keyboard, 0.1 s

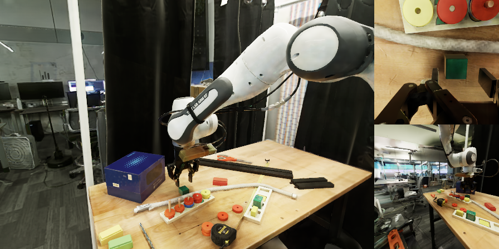R -22 427 727, -1 100 2, -85 0 -52, 53. Camera 482, -1 25 97, 100 2 0

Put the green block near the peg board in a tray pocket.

> x1
